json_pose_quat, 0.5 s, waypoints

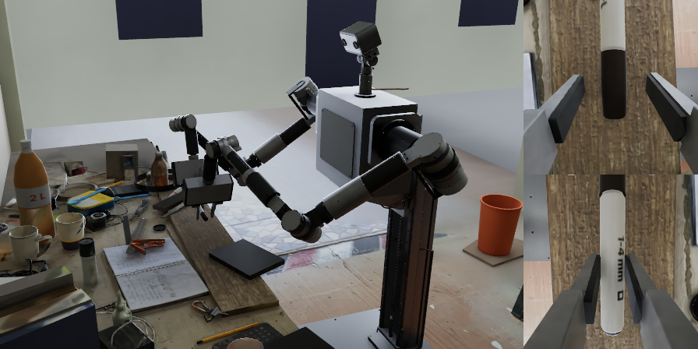R 553 -222 92, 0 35 -94, 100 0 0, 15. L 553 -148 92, 0 -43 -90, -100 0 0, 43. Base. Camera 935 1501 849, -31 -89 -34, -94 33 0
{"right": {"position": [0.553, -0.222, 0.092], "rotation": [0.124, -0.697, -0.695, -0.125], "gripper": 0.015}, "left": {"position": [0.553, -0.148, 0.092], "rotation": [0.156, 0.689, -0.690, 0.157], "gripper": 0.043}, "base": [0.000, 0.000, 0.000]}

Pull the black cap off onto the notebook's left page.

{"right": {"gripper": 0.000}, "left": {"position": [0.553, -0.149, 0.090], "rotation": [0.156, 0.689, -0.690, 0.155], "gripper": 0.026}}
